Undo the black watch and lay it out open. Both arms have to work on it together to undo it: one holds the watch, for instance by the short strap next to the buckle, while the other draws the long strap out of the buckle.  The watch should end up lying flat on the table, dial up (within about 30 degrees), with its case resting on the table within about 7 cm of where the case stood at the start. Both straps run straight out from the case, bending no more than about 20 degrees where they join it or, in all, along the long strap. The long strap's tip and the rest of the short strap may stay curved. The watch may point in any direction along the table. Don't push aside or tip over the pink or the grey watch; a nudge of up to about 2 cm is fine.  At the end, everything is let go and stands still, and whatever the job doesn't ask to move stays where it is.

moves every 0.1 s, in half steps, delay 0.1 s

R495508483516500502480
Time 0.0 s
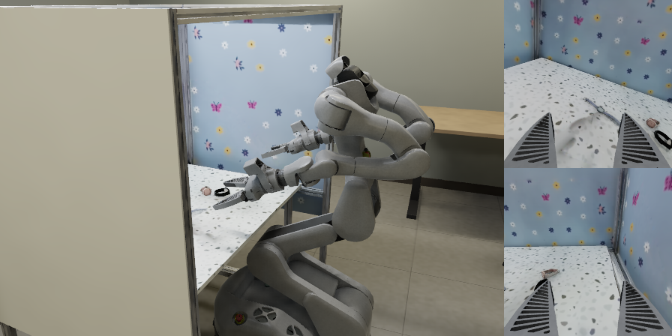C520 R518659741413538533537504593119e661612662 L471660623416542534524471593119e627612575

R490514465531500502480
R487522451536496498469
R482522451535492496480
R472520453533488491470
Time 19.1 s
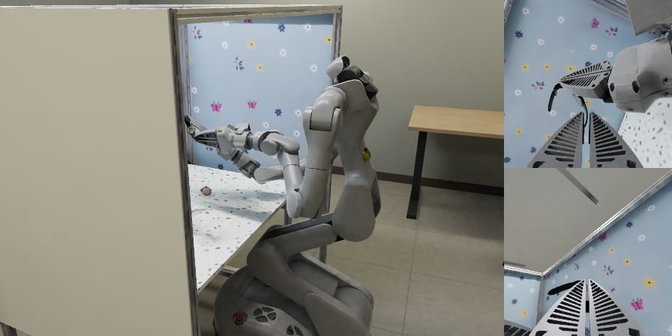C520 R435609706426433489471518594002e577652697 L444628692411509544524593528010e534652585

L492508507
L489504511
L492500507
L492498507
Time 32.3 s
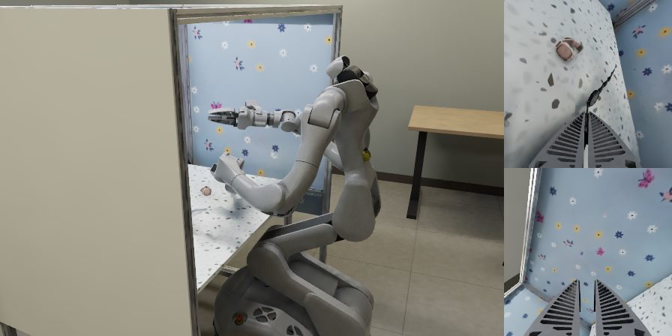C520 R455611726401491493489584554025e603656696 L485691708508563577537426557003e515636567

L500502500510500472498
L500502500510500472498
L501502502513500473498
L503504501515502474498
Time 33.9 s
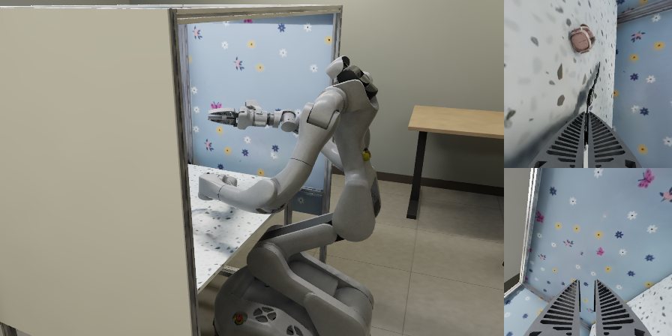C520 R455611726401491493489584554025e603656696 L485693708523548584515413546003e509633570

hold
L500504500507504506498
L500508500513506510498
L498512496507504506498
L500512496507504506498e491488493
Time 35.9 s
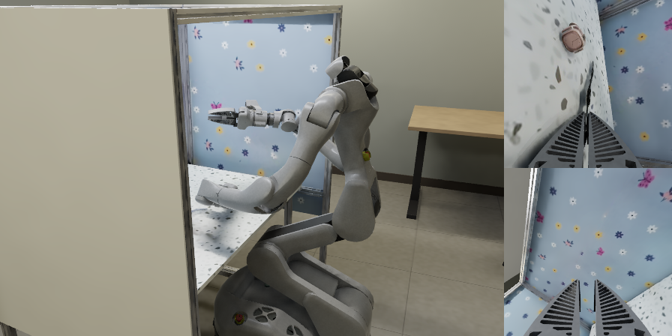C520 R455611726401491493489584554025e603656696 L485695707525539589528409532011e508631569

L507486506500500500511
L509488505500500500518
L510488504502500499513
L505484487502502499508
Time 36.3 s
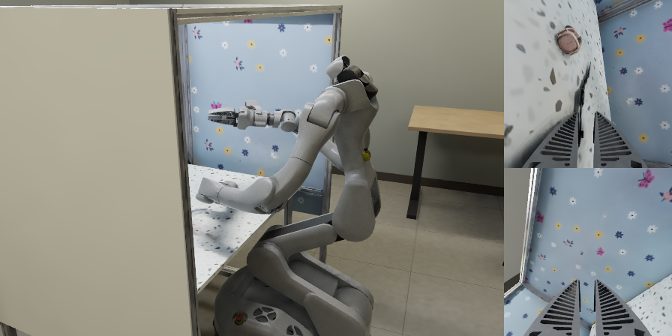C520 R455611726401491493489584554025e603656696 L486693708524539589528410532032e508630568

L497484471e494478474
L493482462e493472468
L489482461
L488480464
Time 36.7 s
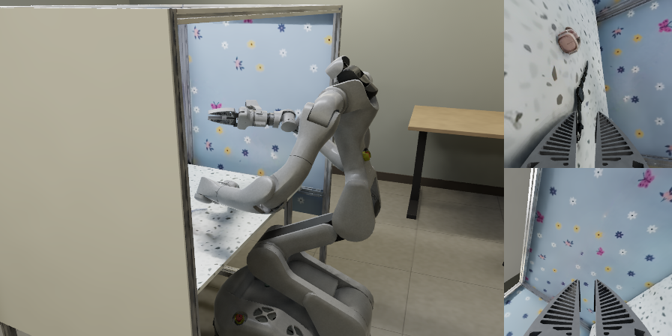C520 R455611726401491493489584554025e603656696 L484689702525539589528409532033e508627564

L495484461
L493466445
L488446427
L494466448e499458461
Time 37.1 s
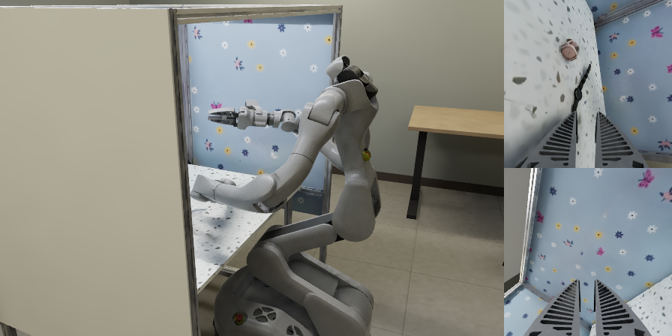C520 R455611726401491493489584554025e603656696 L481682692524538589528409531033e508623558

L504494479e498478484
hold
L499494503
L499494503
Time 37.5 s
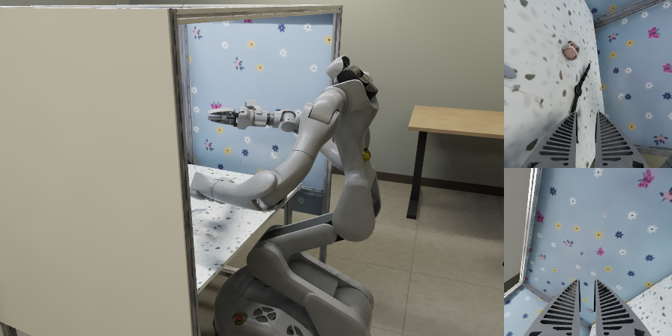C520 R455611726401491493489584554025e603656696 L482681689525539589528409532033e508619555

L499494503
L498496501
hold
hold
hold
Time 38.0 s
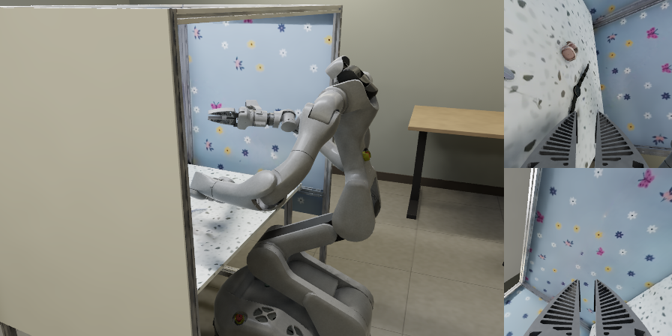C520 R455611726401491493489584554025e603656696 L482681689525538589528409531033e508619555

hold
hold
hold
hold
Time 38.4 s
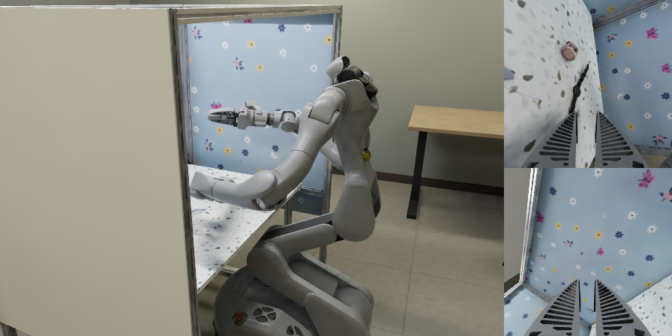C520 R455611726401491493489584554025e603656696 L482681689525538589528409531033e508619555

hold
hold
hold
hold
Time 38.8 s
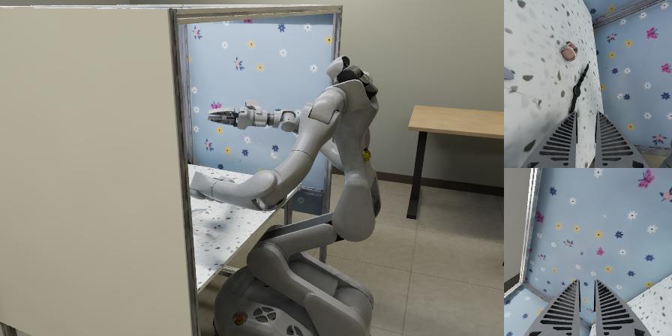C520 R455611726401491493489584554025e603656696 L482681689525538589528409531033e508619555

hold
hold
hold
hold
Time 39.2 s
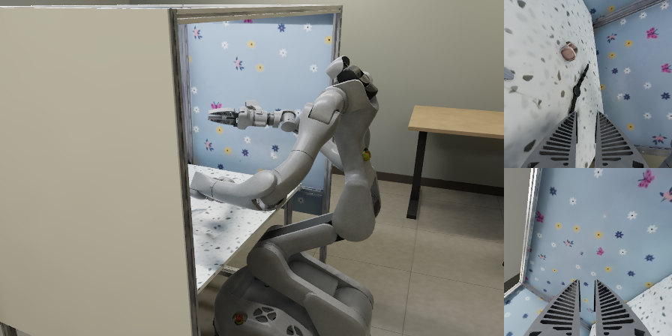C520 R455611726401491493489584554025e603656696 L482681689525538589528409531033e508619555

done
